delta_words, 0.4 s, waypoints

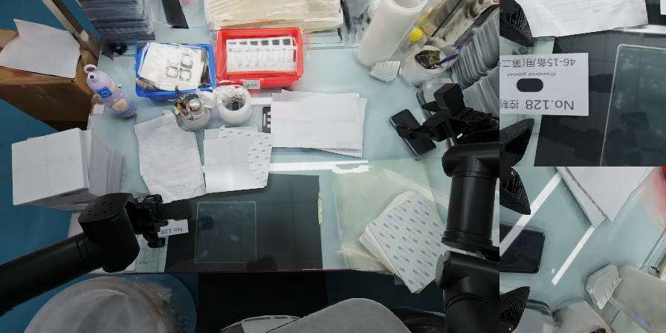R 495 793 412, -18 78 61, 80 -24 55, 92. L -285 855 79, 0 100 0, 15 0 -99, 92. Camera 849, -2 96 29, 100 2 0

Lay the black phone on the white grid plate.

R right 40 down 33 near 49 tipnear 8 cw 15 tipleft 11 open 1 L tipaway 0 close 1
